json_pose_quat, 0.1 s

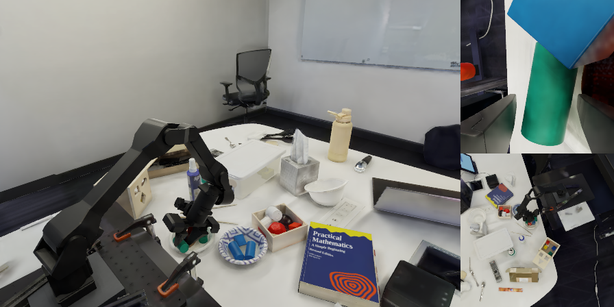R 298 77 37, -51 20 -84, 84 -8 -53, 41. Camera -28 -481 644, 63 64 -44, 70 -71 -3
{"arm": {"position": [0.298, 0.077, 0.037], "rotation": [0.252, -0.725, -0.628, 0.132], "gripper": 0.041}}

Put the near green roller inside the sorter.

{"arm": {"position": [0.297, 0.076, 0.036], "rotation": [0.255, -0.724, -0.627, 0.134], "gripper": 0.032}}
